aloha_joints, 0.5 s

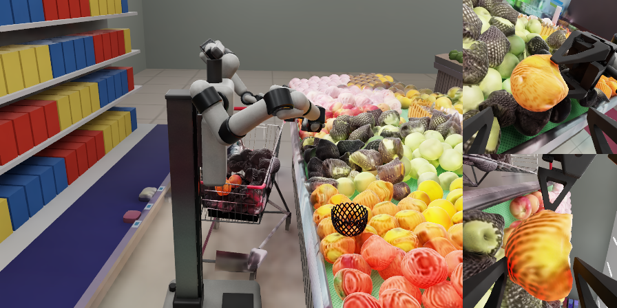R joints 52 160 84 -116 21 -27 9, 421 132 132, 2 96 -29, 6 29 96, 63. L joints -64 108 -103 -130 83 -33 -35, 367 210 134, 74 -67 -8, -60 -70 39, 88. Torso joints 640. Base. Camera 148 -1679 628, -3 94 -34, 100 3 0
[-1.123, 1.885, -1.791, -2.272, 1.444, -0.571, -0.615, 0.98, 0.914, 2.797, 1.458, -2.030, 0.367, -0.471, 0.162, 0.69, 0.640, 0.000, 0.000, 0.000]

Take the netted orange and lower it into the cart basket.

[-1.107, 1.718, -1.725, -2.267, 1.448, -0.572, -0.461, 1.00, 0.914, 2.797, 1.458, -2.029, 0.367, -0.471, 0.162, 0.58, 0.640, 0.000, 0.000, 0.002]
